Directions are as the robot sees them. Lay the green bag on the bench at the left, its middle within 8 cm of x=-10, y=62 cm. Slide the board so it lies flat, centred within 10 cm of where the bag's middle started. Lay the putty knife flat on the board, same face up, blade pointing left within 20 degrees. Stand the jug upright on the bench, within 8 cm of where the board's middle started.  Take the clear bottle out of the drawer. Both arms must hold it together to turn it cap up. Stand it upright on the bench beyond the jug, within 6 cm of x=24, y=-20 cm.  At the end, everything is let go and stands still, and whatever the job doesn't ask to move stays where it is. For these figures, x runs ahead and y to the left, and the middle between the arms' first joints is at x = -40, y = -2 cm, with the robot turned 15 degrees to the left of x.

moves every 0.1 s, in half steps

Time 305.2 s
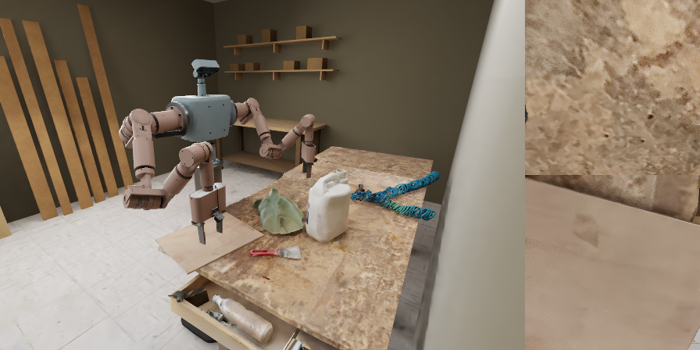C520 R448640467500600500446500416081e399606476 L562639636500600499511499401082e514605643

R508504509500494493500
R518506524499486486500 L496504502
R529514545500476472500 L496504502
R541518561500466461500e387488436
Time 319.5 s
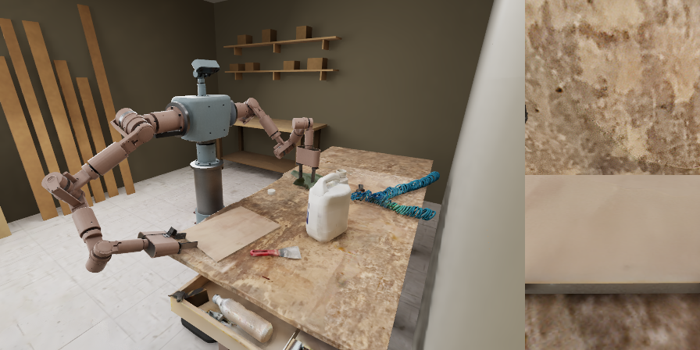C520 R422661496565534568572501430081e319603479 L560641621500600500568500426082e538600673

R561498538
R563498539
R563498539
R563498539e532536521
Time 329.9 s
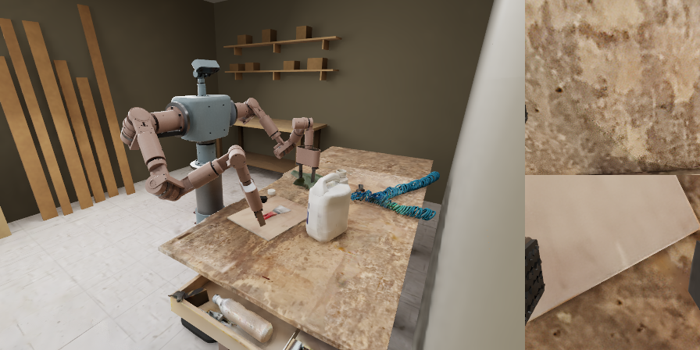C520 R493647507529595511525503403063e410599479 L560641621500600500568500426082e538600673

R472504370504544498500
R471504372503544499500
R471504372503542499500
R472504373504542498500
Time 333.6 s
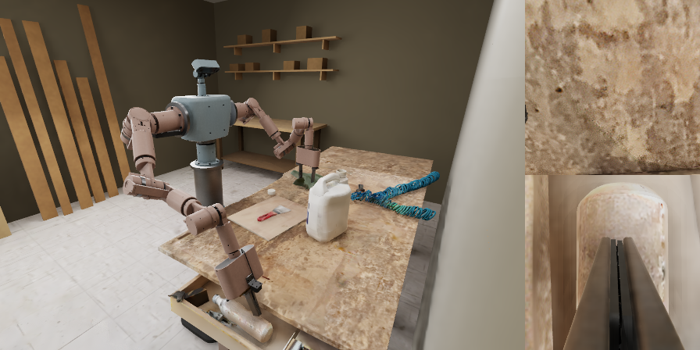C520 R492670408535590473440500420000e405593469 L560641621500600500568500426082e538600673

R499512502
R500506500
hold
hold
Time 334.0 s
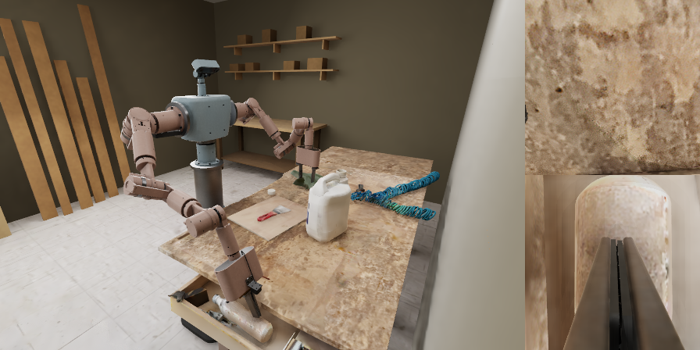C520 R492671409535590473440500420000e405593469 L560641621500600500568500426082e538600673

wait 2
R500502500
R500504500
R500504500
R500506500
R500506500
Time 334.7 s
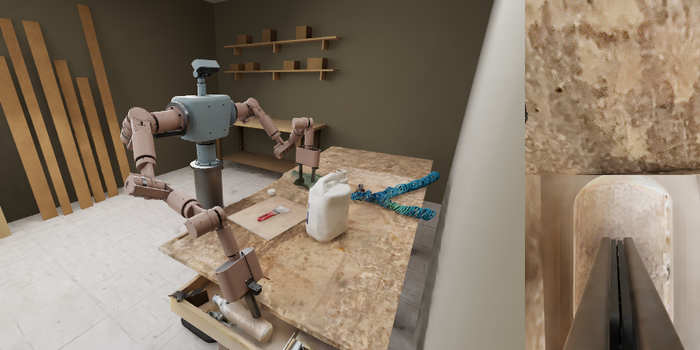C520 R492672408535590473440500420000e405593470 L560641621500600500568500426082e538600673

R500504500
R500500500
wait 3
R500502500
hold
R498504499
R498504499
R494504494
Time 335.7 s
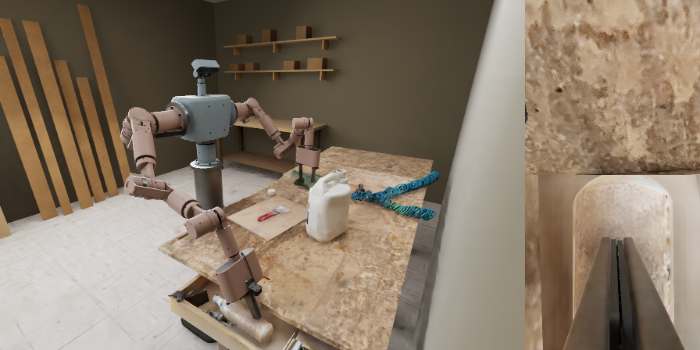C520 R493672408536590473440500420000e406593470 L560641621500600500568500426082e538600673

R493504489
R488504484
R485502482
R483502481
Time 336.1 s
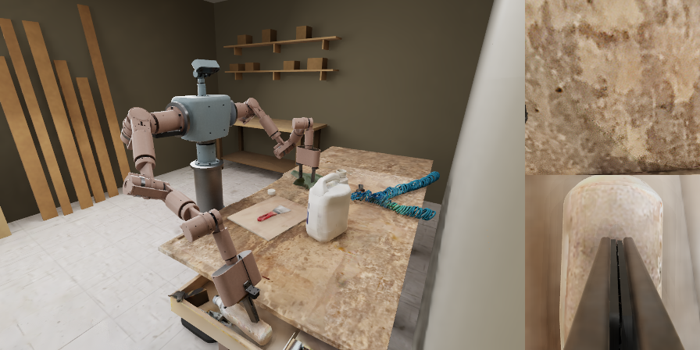C520 R491673405536589473440500420000e405592469 L560641621500600500568500426082e538600673

R483502478
R483502478
R483504481
R485506482
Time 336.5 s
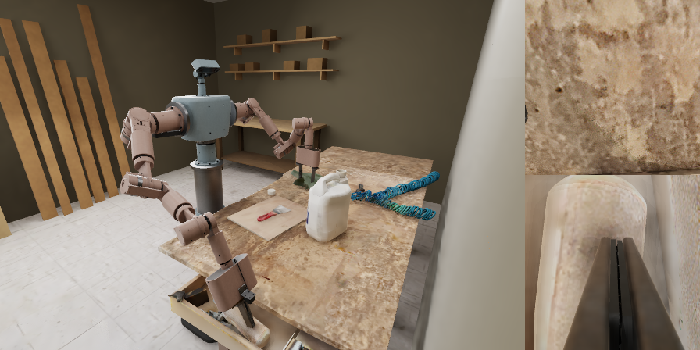C520 R488673401536589473440500420000e404591467 L560641621500600500568500426082e538600673

R487504483
R489502487
R492502491
R493496492
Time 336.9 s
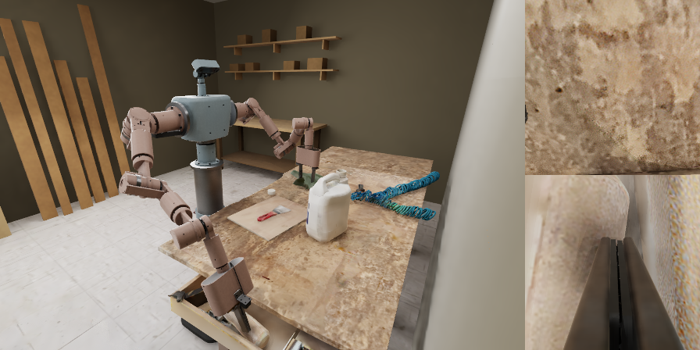C520 R485675399535590473440500420000e404590466 L560641621500600500568500426082e538600673

R493492492
R497484494
R498478496
R499480497
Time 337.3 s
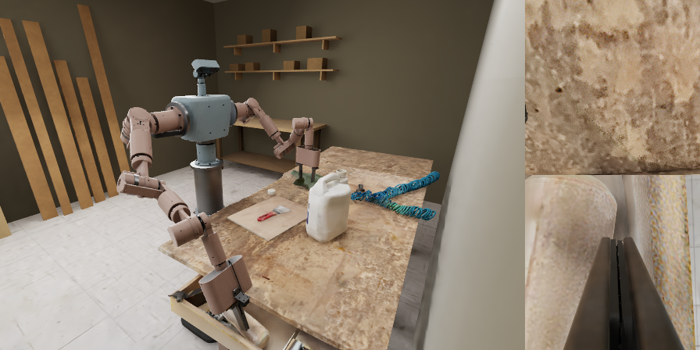C520 R484672398535590473440500420000e403590465 L560641621500600500568500426082e538600673

R499484497
R500492500
hold
hold
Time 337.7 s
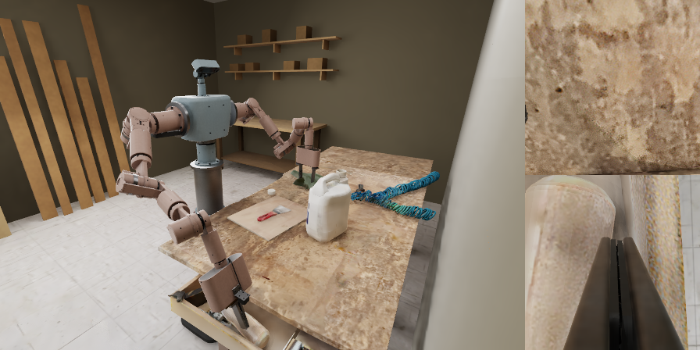C520 R484670397535590473440500420000e402589465 L560641621500600500568500426082e538600673

hold
R497500510502502501500
R496500519502504504500
R491502539505508507500
R488502556507512508500
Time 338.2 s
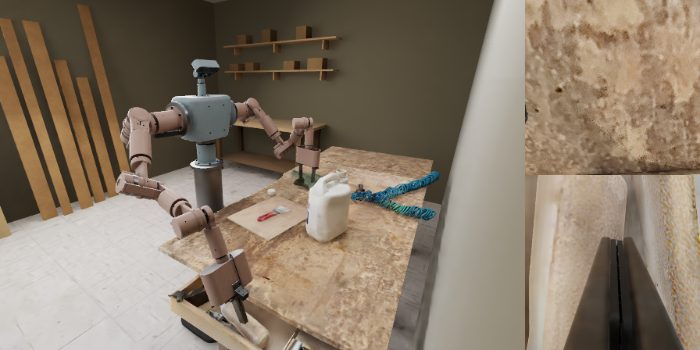C520 R483669403531592474435501424000e401591466 L560641621500600500568500426082e538600673

R489504563507510511500
R490506561507510511500
R494510545505508507500
R495514529502504504500
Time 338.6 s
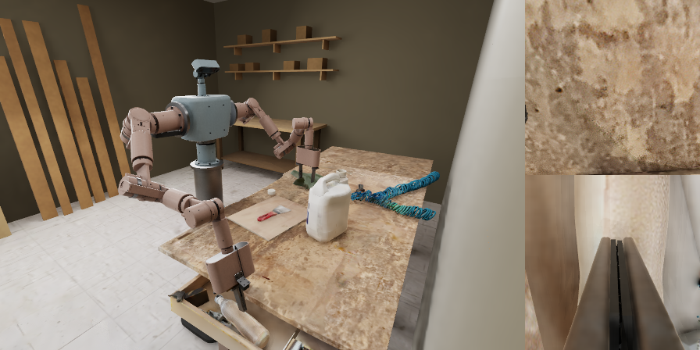C520 R481670414523594477430500429000e401594468 L560641621500600500568500426082e538600673

R496512514
R500510504
R500506500
hold
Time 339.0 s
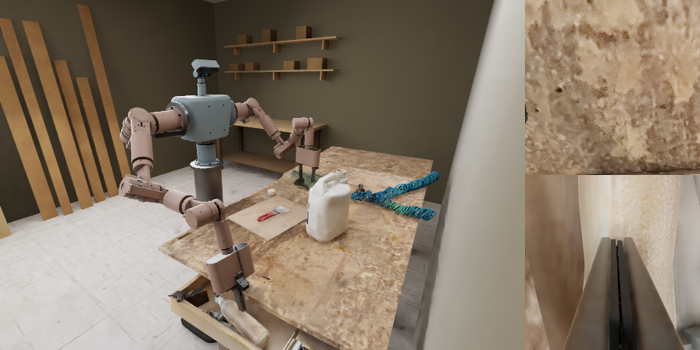C520 R481672415523595477429500429000e401595469 L560641621500600500568500426082e538600673

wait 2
R500502500
R500504500
R502506501
R500506500
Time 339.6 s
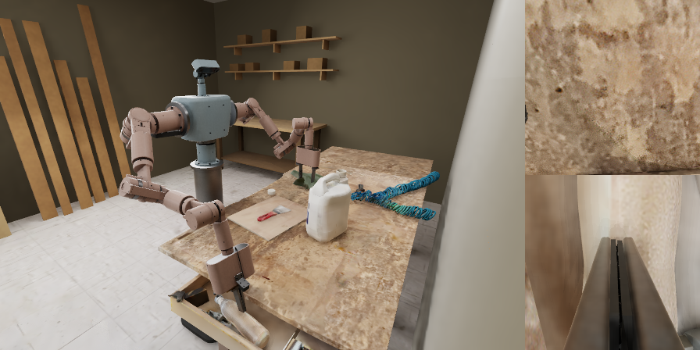C520 R481673415523595477429500429000e401595469 L560641621500600500568500426082e538600673

R499504502
R500504500
R500506500
R500500500
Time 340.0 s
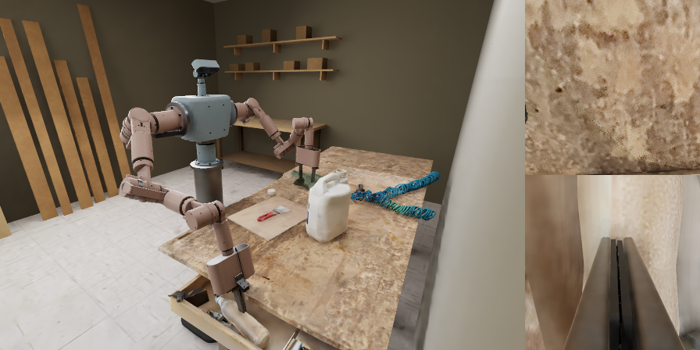C520 R481673415523595477429500429000e401596469 L560641621500600500568500426082e538600673

R500500500
R499500502
R499498502
hold
hold
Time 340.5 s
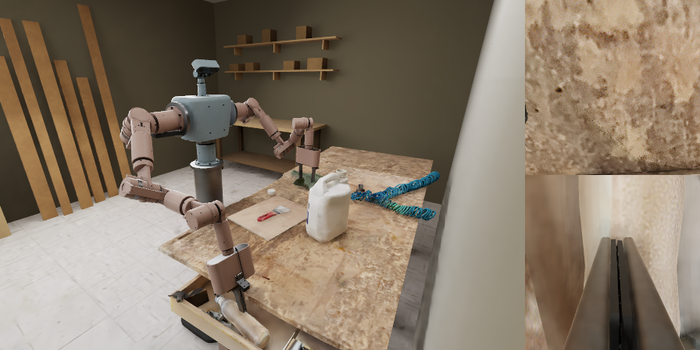C520 R481673415523594477429500429000e401596469 L560641621500600500568500426082e538600673

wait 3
R498502499
R498504496
R495504493
R491504492
R486502487
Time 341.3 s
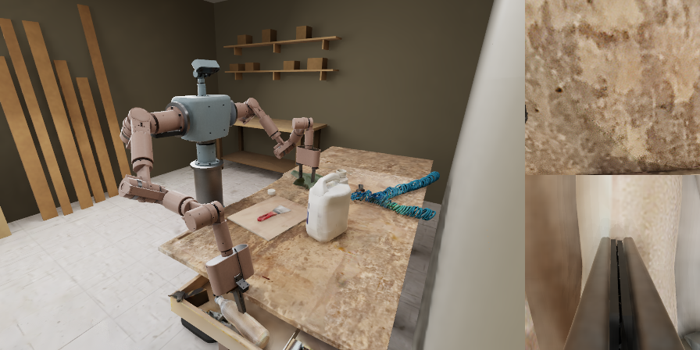C520 R480673414524594477429500429000e400596469 L560641621500600500568500426082e538600673

R484502484
R482502483
R481502484
R485500489
